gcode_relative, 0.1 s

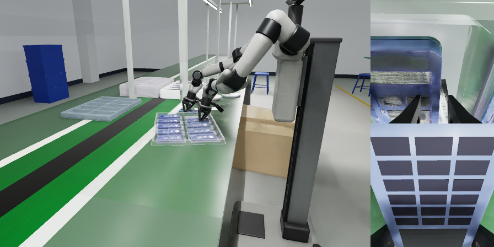R 555 -310 14, 31 -3 -95, 10 100 0, 55. L 415 -107 23, 25 8 -97, -33 94 0, 20. Camera 130 1278 477, 25 -91 -32, -96 -26 0

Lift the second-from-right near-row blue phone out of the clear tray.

T1 G91 G1 X0.0 Y0.0 Z0.0 A0.0 B0.0 C0.0 S79.0
T2 G91 G1 X0.0 Y0.0 Z0.0 A0.0 B0.0 C0.0 S0.0
